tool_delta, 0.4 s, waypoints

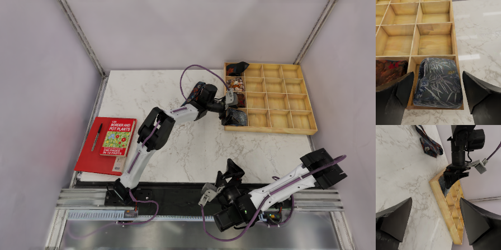R 120 800 254, -41 14 90, 36 -88 31, 83. L 214 858 545, 97 25 -6, -7 4 -100, 84. Camera 955, -2 87 49, 100 3 0

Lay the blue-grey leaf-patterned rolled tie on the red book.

R500500500500500500501 L478503501498494493501
